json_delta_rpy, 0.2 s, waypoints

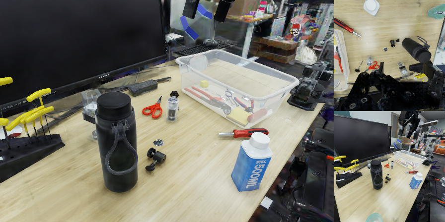R 469 161 373, 15 12 -98, 23 96 16, 88. Camera 293 561 454, 44 -71 -55, -84 -55 5

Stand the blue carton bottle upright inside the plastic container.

{"arm": {"position": {"x": -75.0, "y": -13.3, "z": -50.0}, "rotation": {"roll": -2.8, "pitch": 3.6, "yaw": -16.9}}}
